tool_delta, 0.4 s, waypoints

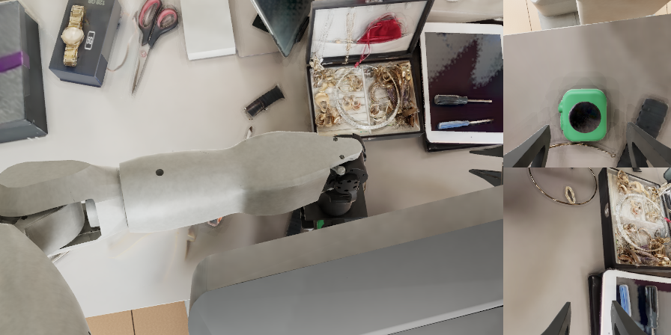R 383 884 188, -69 67 26, -3 -38 92, 31. L 138 961 91, 1 94 -33, -100 -1 -4, 62. Camera 992, 0 98 20, 100 0 0

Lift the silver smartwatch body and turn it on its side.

R500499500500500500501 L505496521502502499460
